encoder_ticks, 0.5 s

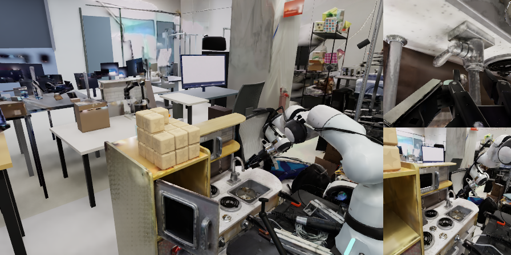R joints -21 74 -22 -64 87 115 -125, 718 -293 111, 55 53 -64, -68 73 1, 35. Camera -146 862 863, 73 -60 -33, -63 -78 0
1812,2887,1797,1321,3038,3357,622,35

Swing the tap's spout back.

1815,2841,1773,1270,2917,3200,523,37
